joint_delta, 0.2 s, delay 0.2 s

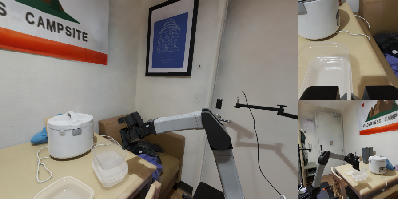R joints 11 111 90 -16 20 14, 528 52 154, 81 -19 -56, -24 -97 0, 7. Camera 82 480 520, 57 -81 -14, -81 -58 7

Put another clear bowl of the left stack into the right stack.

R497515430581495493493
